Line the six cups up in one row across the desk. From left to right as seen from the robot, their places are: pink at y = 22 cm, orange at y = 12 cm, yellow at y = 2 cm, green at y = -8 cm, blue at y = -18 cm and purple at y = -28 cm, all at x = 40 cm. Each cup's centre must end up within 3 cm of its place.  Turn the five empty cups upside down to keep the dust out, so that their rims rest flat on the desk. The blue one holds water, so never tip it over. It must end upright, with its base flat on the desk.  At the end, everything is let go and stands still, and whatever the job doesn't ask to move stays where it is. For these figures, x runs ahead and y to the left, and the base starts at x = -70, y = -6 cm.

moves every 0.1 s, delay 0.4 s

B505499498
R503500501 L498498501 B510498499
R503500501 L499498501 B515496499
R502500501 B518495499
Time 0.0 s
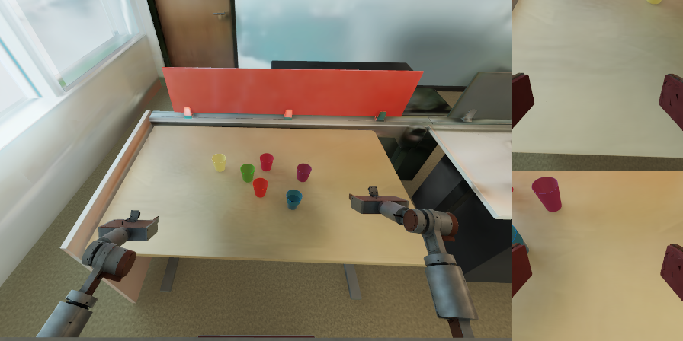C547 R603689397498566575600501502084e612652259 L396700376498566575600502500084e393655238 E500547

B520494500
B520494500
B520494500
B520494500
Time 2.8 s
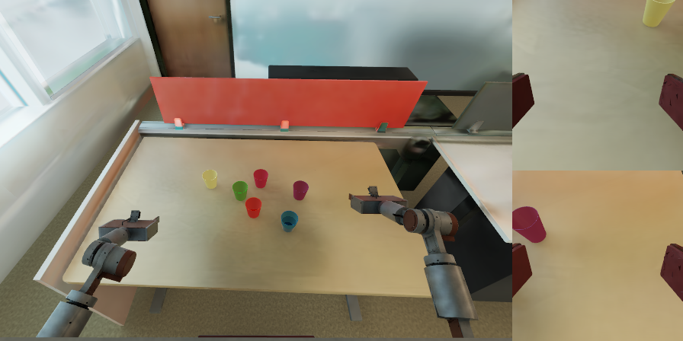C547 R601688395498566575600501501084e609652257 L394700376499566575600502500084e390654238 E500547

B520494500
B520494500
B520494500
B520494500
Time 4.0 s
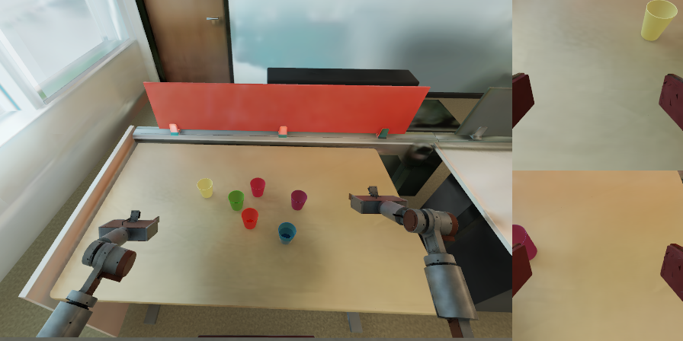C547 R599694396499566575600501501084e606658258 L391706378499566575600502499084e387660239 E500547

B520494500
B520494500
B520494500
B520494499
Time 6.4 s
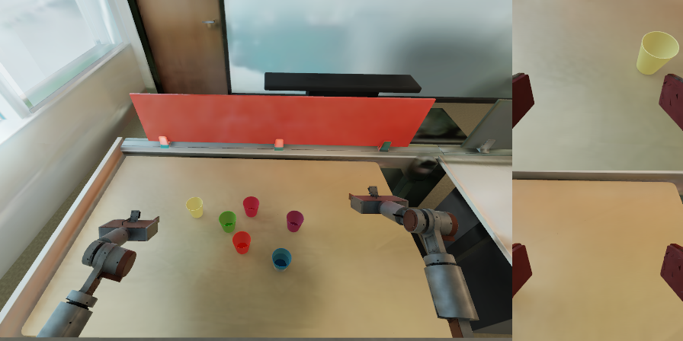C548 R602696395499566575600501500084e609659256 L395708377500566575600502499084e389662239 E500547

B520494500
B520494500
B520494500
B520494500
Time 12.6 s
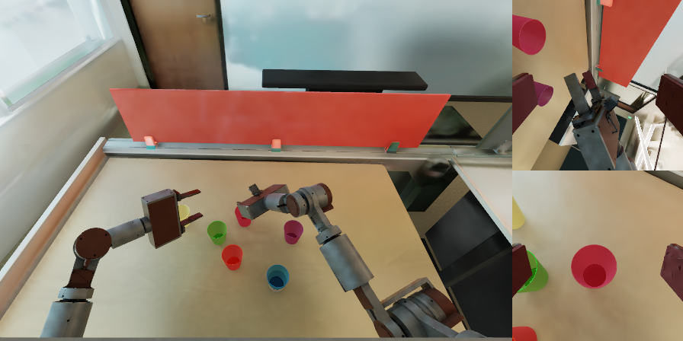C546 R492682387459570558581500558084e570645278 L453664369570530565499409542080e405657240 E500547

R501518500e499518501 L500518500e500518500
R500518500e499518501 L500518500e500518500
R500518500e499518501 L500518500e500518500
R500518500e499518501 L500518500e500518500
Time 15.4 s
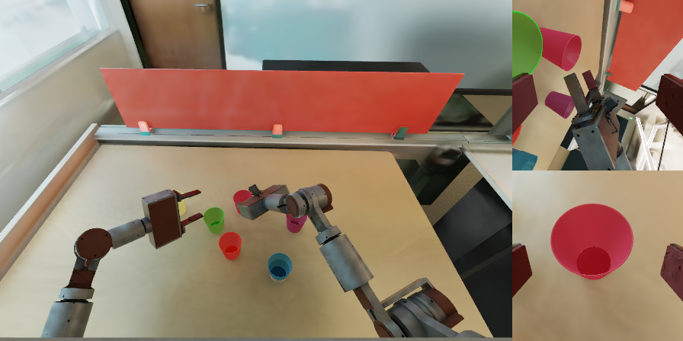C546 R491680388459570558582500558084e569642278 L452662370571530564499410543080e403654242 E500547

Re499501501 Le500502500
Re499501501 Le500502500
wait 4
R496508503 L506498499
R492516507 L512496497
R489520511499500499500 L527493497e507501498
R487521514e497490520 L539492498501501500500e511501499
R488517514e500491520 L531497501
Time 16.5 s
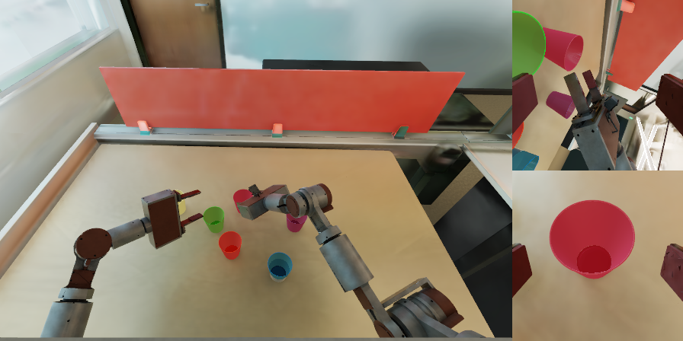C548 R495681387459570558582500558084e573643278 L456662369570530564499410543080e408655240 E500547

R492514513 L519501504
R495509509 L509502503e487502504
R496506505 L503500501e477502502
R498503502500500500460 L498501500
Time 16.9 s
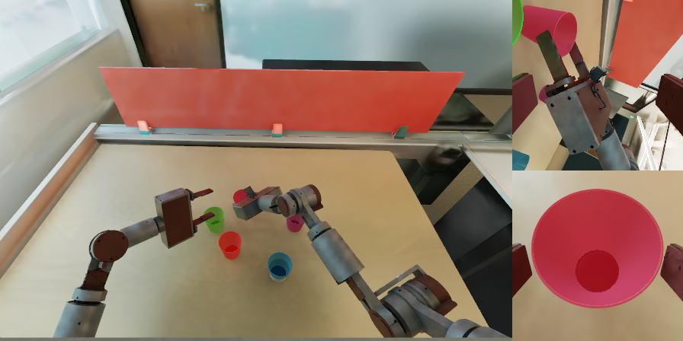C548 R490689391459571557582500558084e571640282 L468660368571529564500409542080e411655240 E500547

R499501500500500500460e503500503
R499500500500500500460e504500503
R500500501500500500460
R500500500500500500460
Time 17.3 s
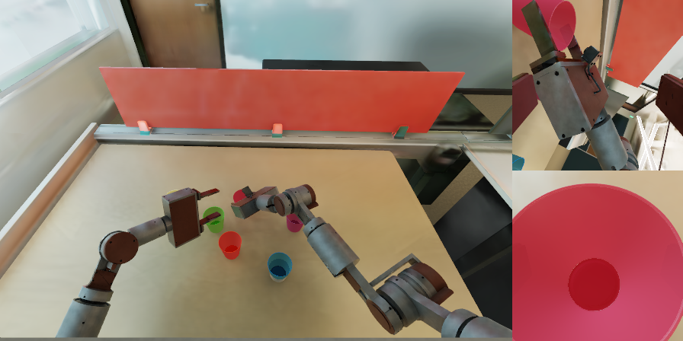C548 R489693395460571557582500558079e570637286 L471660368571529564500409542080e408655241 E500547

hold
hold
R500493501
R500486500
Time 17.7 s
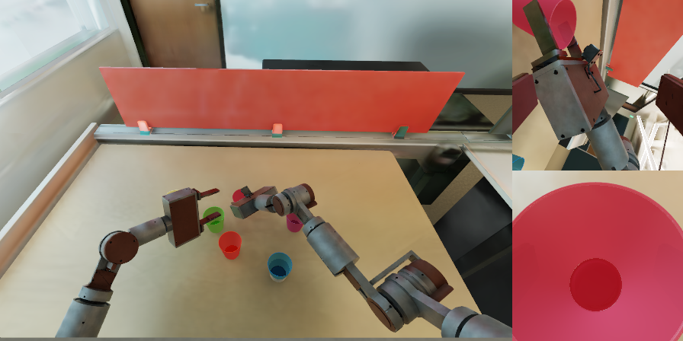C548 R488693395459571557582500558074e571637287 L471660368571529564500409542080e408655241 E500547

R500480500495506507490
R500477500489511512490 Le485501502
R499479496484515517490e501498504 Le482501502
R498482492482519521490e501500501
R500486491481519521490
R499488489480519521490
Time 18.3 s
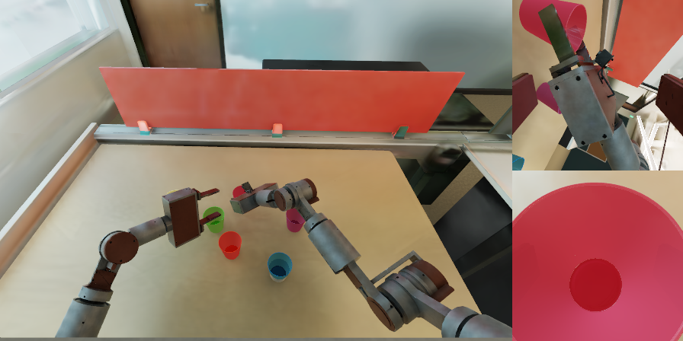C548 R489687395458572556585508553074e571637287 L471660368571529564499409542080e408655241 E500547

R499489489480519521490 Le486500502
R498489489481519521490e500505492 Le486500502
R498490489481520522490e503506492
R499490489481519521490
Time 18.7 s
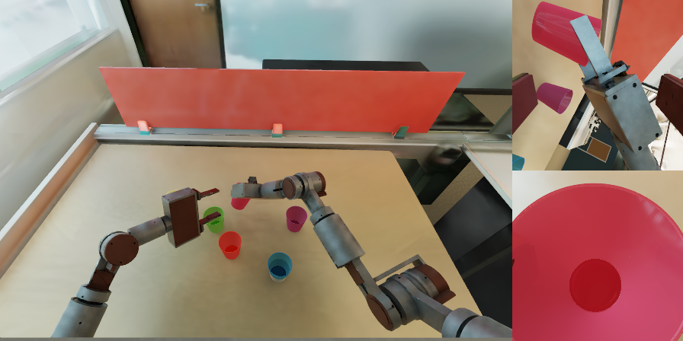C548 R488679392451573548587545521074e570636287 L471660368571529564500409542080e404655241 E500547

R499490489480519521490
R498490489480519522490
R498489488480519522490e499508483
R498489487481519521490e502509483 Le491500501
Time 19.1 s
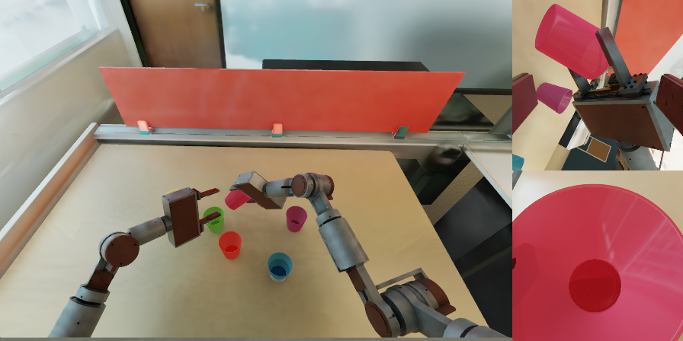C548 R487674387441569543568571480074e568638283 L471660368571529564500409542080e402655242 E500547

R499489488483517519490 Le490500501
R499489487484516517490
R499491490489511512490e504507487
R499495493494506507490e513508496
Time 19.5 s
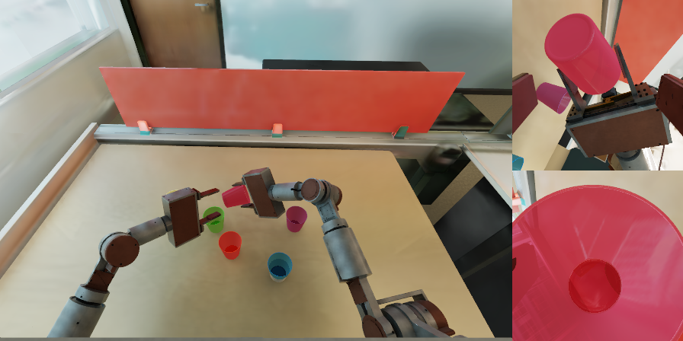C548 R487669382433561542531575442074e566640276 L471660368571529564499409542080e401655242 E500547

R501499498498503503490
hold
hold
hold
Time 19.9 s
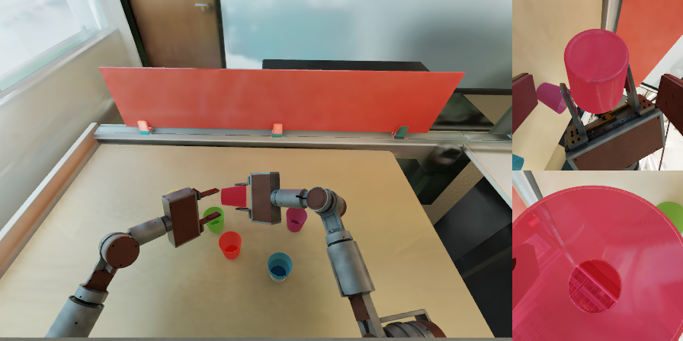C548 R486665378429554544503565424074e565643269 L471660368571529564500409542080e399655242 E500547

hold
L505503507
L509505513
Re514504507 L513506517
Re518504509 L516506518
R503501501 L516505516
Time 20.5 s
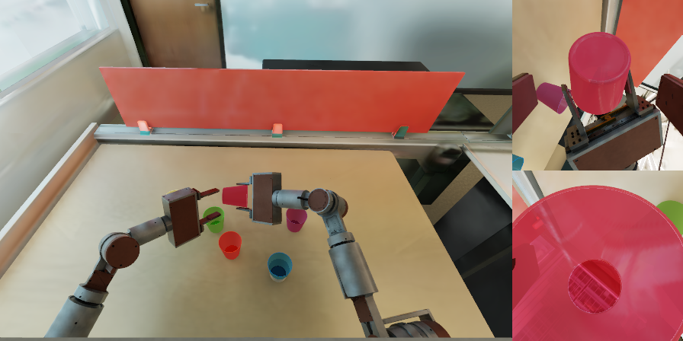C548 R487665378429554545500564423074e567644269 L471660369571529564500409542080e399655243 E500547

L514505513
L509503508
Re518503510 L505501505e494500507
Re517503509 L502501502500500501460e492500505
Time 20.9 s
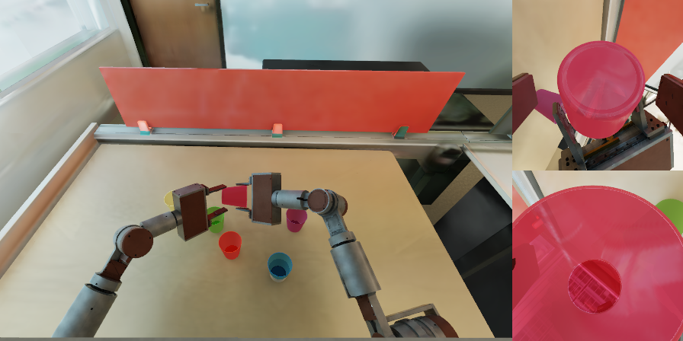C548 R487664378429554545500564423074e571645270 L477663376571530564500409542080e402655249 E500547

R501501500 L500501501500500501460
R500501500 L501501500500500500460
L501501500500500500460
L500501500500500500460
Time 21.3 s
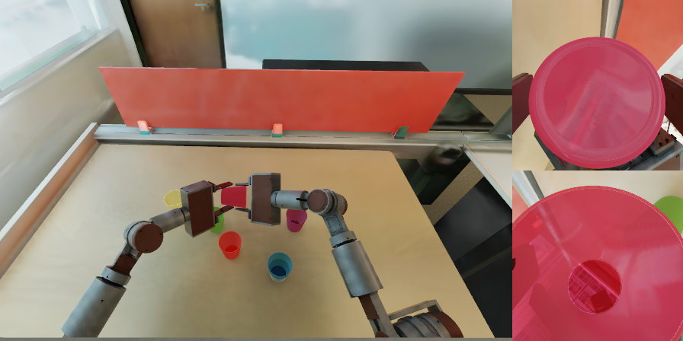C548 R487664378428554545500564423074e573645271 L481664379571529564499409542071e404654253 E500547

R500500499500500500514
R501500499500500500511
R506496496499500500508
R511492493e516504501
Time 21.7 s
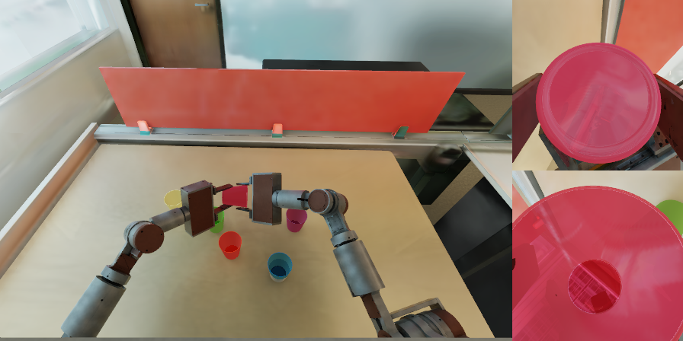C548 R487665378429554545500564424074e574645272 L481664379571530564500409542062e403654253 E500547

R519487488504496495500e526506503 L493500500e486500501
R526485483509491489500 L485500500e479499501
R516495477514487483500 L471501508502502509490
R505508473517483479500 L462500516504503517490
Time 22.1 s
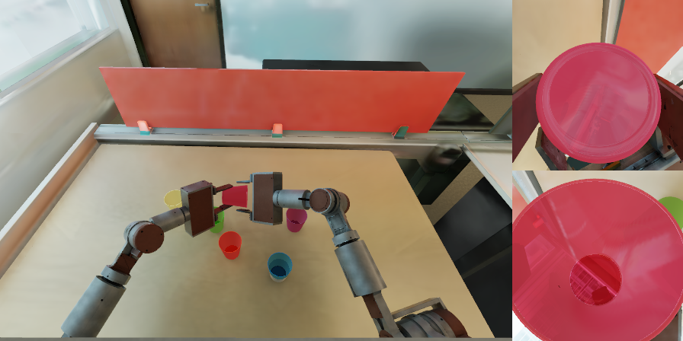C548 R488663377428554545500564423086e576646272 L481664379571530564500409542062e402654253 E500547

R497514474518482477500 L457497524506505524490
R496514478519482477500 L456498528507506528490
R494514478519481476500 L456496530507506530490
R495514480519482476500 L458497529507507531490
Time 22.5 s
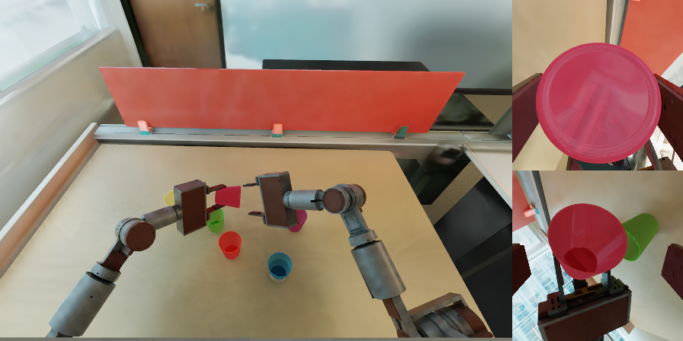C548 R495659368432560543524573436085e586648273 L472665381569535563508409541062e394653257 E500547

R494514481519482477500 L459496529508507531490
R494514481518481477500 L460496528508506531490
R494514481518481477500 L460497528507506532490
R493514482519482477500e497499504 L460497529507507532490
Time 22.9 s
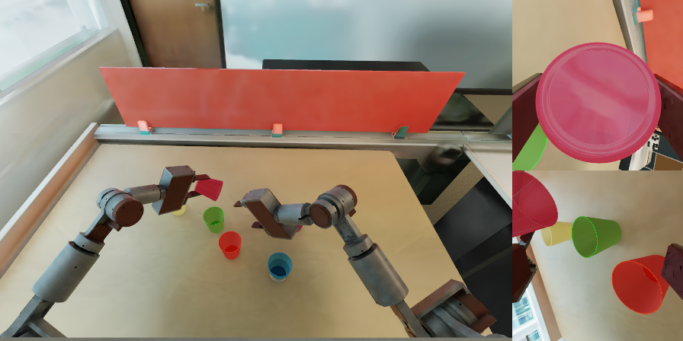C548 R493665359443569544563571469085e591648276 L454664392556555562548417530062e382646272 E500547

R492515480519482477500e494500501 L459499529507507531490
R491515478519481477500 L458502529507506530490
R492515479517483479500 L461514527507506529490e498490514
R492515479515485482500e490506487 L465525525506506527490e503496508
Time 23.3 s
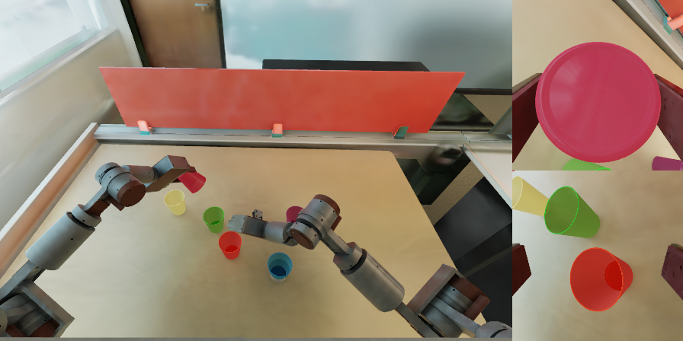C548 R491671351455574550587548508085e593646280 L437664403533570564583446516062e374637287 E500547

R494511484510490488500e489509479 L480540513504504518490
R495508488505495493500 L496548503503502510490
R497504494503498497500 L502538499501501504490
R499501498e495506483 L501524499
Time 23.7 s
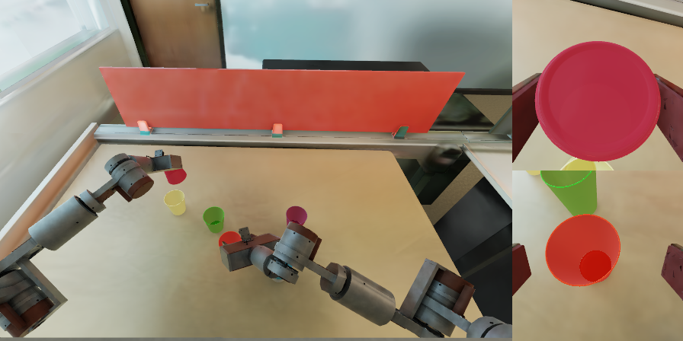C548 R487678342465572559591512540085e591646281 L420668415507572569599486503062e371630295 E500547

Re496506484 L500511500
R500502498 L501503500
hold
hold
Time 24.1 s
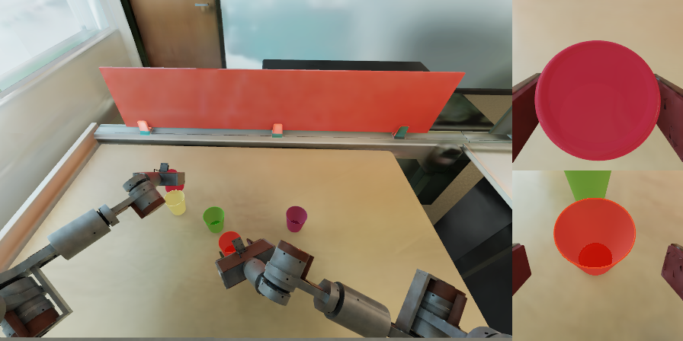C548 R486680339467570563588500547085e588648276 L417684417500570571600500500062e374633293 E500547

hold
hold
R497508506 L499505500
R493515511499499500500 L499510500
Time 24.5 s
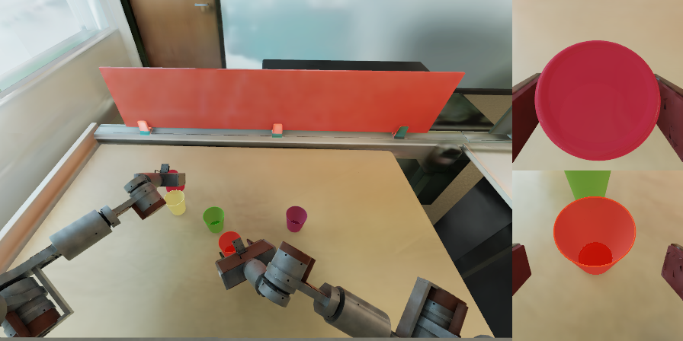C548 R486680338467570563588500547085e587649272 L417685417500570571600500500062e374633293 E500547

R491520516 L500512500
R490522519e486501492 L500512500
R491519516e485502488 L500510499
R492517512 L500507499499500500490
R494511509 L500505500
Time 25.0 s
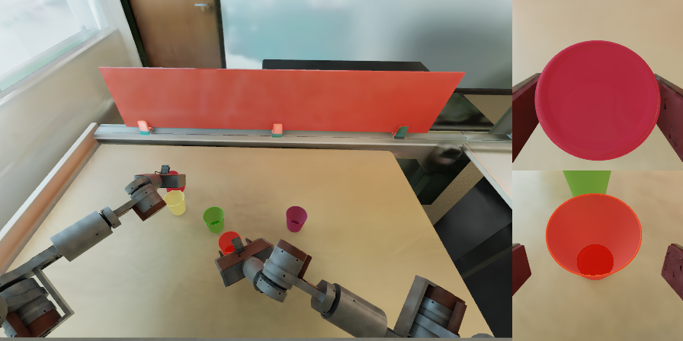C548 R484684342467571562588500547085e586649273 L417687417500570571600500500062e375634293 E500547

R496507506 L500503500
R498503502500500500460 L501502500500500500517
R500501501500500500460e497502495 L501501500500500500517
R500500500500500500460e498502494 L500501500500500500512
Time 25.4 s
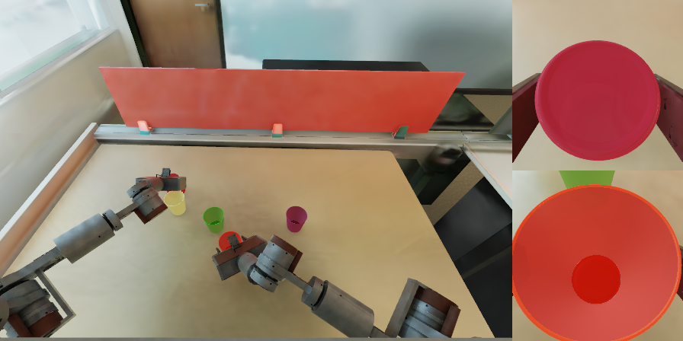C548 R481692348466571562588500548085e582649271 L416691417500571571600500500062e376634292 E500547

R500501499500500500460
R500501500500500500460
hold
R500493500 L500495495
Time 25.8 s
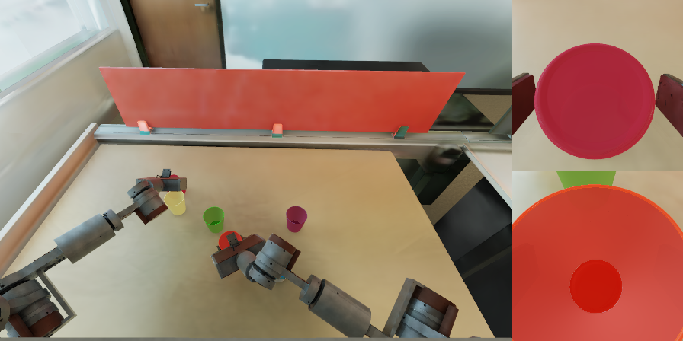C548 R480693349466571562588500548074e580648271 L417692417500571571600500500079e376634292 E500547

R500486500 L500490490
R500478502495505506490 L501479479499499497500
R501473503490510512490 L500471468498498493500
R502476509486514518490 L512473464496497483500
R504482515483517522490 L523478464494495476500
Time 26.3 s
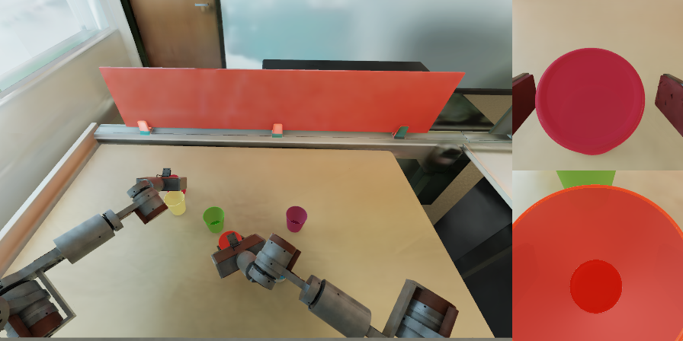C548 R480691349466571562588500548074e580648271 L417689416500570571600500500079e375635291 E500547

R505486518482518523490 L530482467494494472500e503515475
R505488518481518522490 L532486470494494471500e508517473
R504489517481519522490 L533488471493493470500
R504490516482519523490e499499502 L533488472493493470500
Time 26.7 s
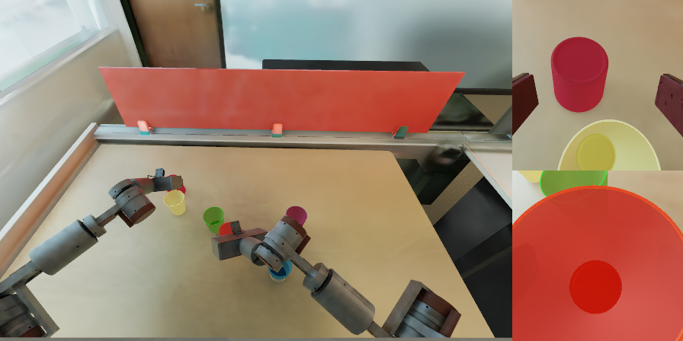C548 R480681352461573556592525531074e578648271 L421678403510572568598482504079e369637284 E500547

R504491516482518523490e502499503 L533488473493494469500
R506491518482518522490 L533489473493494469500
R505489518482518523490 L533489473493493470500
R504490517482518523490 L534488473493493470500
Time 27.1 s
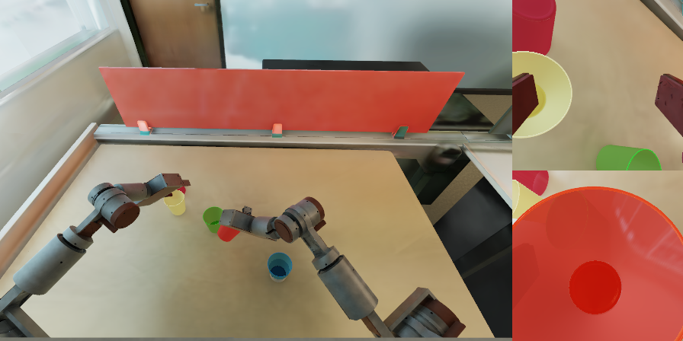C548 R482675359451573547581559494074e575647270 L434671391535569564581444517079e371643273 E500547

R504490518481518523490e498499501 L536487473493494470500
R505489519481518523490e500499504 L537488472493494471500
R506488520484516520490 L537490475494495475500
R505489519486515518490 L537492479495495479500
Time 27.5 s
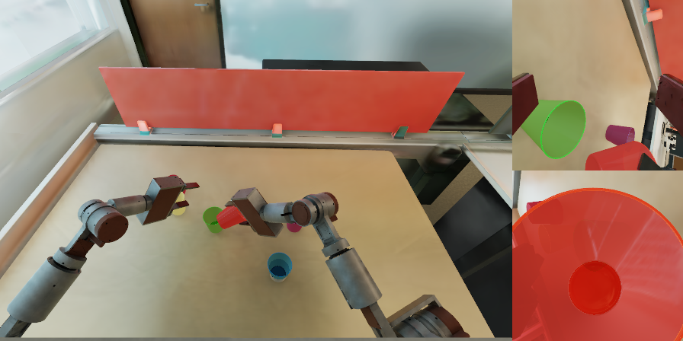C548 R484671367439566543551575457074e574646270 L449666380557554562546417531079e377649260 E500547

R503492514490510512490 L528497491497497488500
R502495509494506507490e508500508 L519502501499499496500
R501498505497503504490e511502507 L509501504
R502500502 L503500501
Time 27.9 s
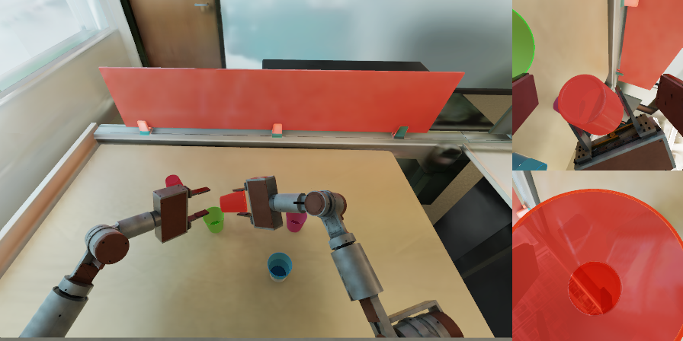C548 R486666375430557544513570430075e573645270 L464660370569534564508409541079e388654246 E500547

hold
hold
hold
L504501507
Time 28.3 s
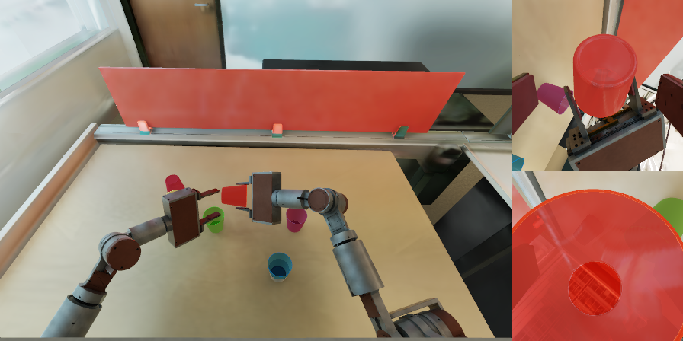C548 R487664378428554545500564423075e573645272 L471660368571530564500410543079e396655243 E500547

L509502513
L513503517
Re512502506 L515504517
Re514502507 L514504514
R502501501 L512504512
L508503508
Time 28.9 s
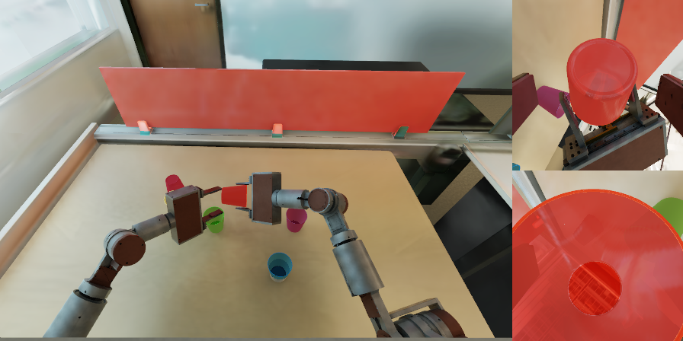C548 R487664378428554545500564423075e574645272 L473661372570530564500410543079e398655246 E500547

L505502505
L503501502500500500460e495500504
Re509501505 L501500501500500500460e494500503
Re508501505 L500500500500500500460
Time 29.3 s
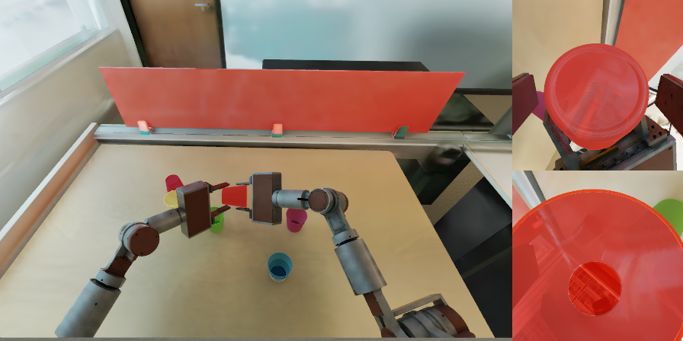C548 R487664378428554545500564423075e577645273 L479663377570530564500410543079e401655252 E500547

L500500500500500500460
L500501500500500500460
R500500500500500500514
R501500499500500500511
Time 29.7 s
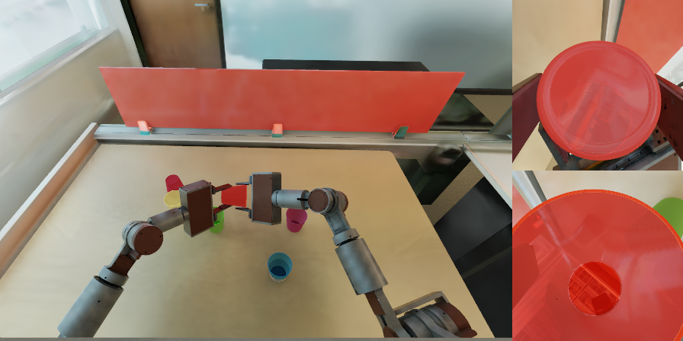C548 R487664378428553545500564423075e578646274 L480663378570530564500410543063e401654253 E500547

R506497496500500500508
R510493494
R520487487503497496500e521505500 L493501500
R527482481506495492500e529506500 L486500500
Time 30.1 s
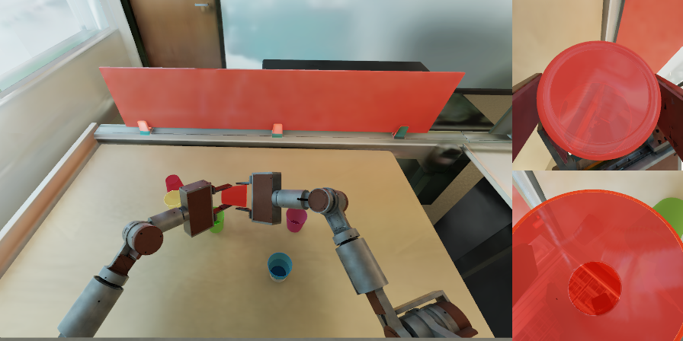C548 R487664378428553545500564423081e579646274 L480663378570530564500410543063e401654253 E500547

R528494474510490486500 L478502507502503509490
R524506468513487481500 L473504514505505517490
R521513467515486479500 L472503523507507523490
R518514469515485478500 L474505527508508527490
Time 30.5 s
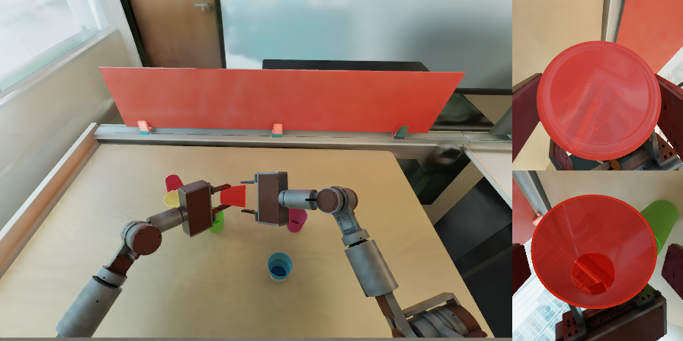C548 R493659374429555544504567425085e584647273 L478663378570530564500410543063e399654254 E500547

R517515471515485478500 L476504529509508529490
R516514472516485478500 L478504527509508529490
R516514472516485478500e518502495 L479503527509508528490
R515513472516484478500e516502495 L479503527508508529490
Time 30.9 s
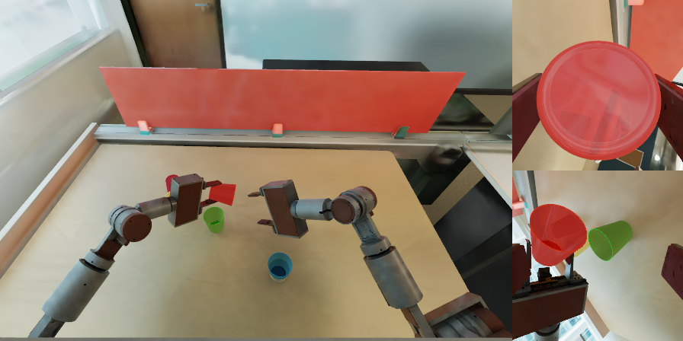C548 R502661361437564544537574444085e596649272 L468665385566544561527410535062e389651264 E500547

R514513472515485478500 L479503526508508529490
R515514472515485478500 L479503527509508529490
R515514472515485478500 L479506527509508529490
R515514472516485478500 L479506527509509529490
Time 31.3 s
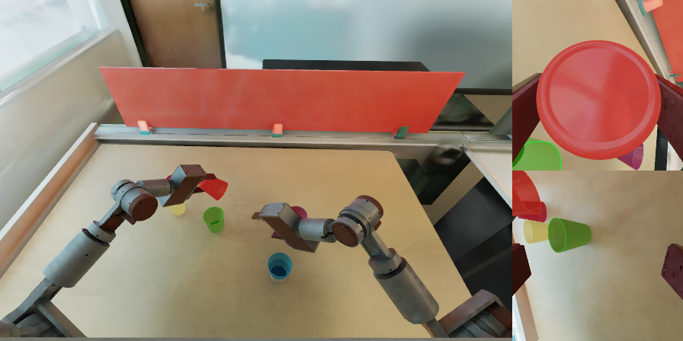C548 R509666349449572547570567474085e605650271 L459667396551561560566427519062e383643280 E500547

R515514470516485478500 L478510528508508528490
R516516468515485479500 L478513529508508527490
R516515469513487481500e511507473 L486524518506506521490
R516514470512488483500e509509463 L495534508505504515490e514507497
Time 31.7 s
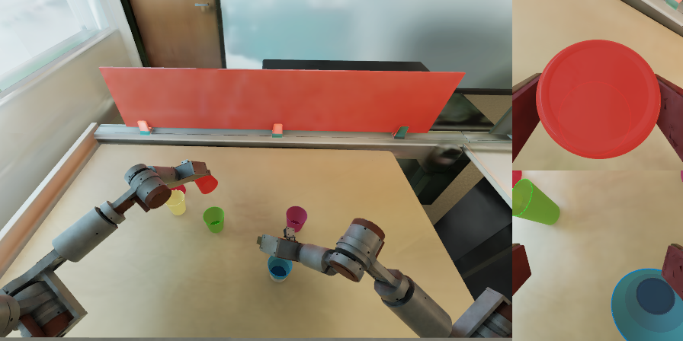C548 R515672337462575554591542505085e612650269 L450670407530571564592461501062e381635293 E500547

R510511477507492490500 L500530501502502508490e513509493
R507509485503496494500 L501521499
R504504493502499497500e499504481 L500510500
R501502497e498504483 L500503500
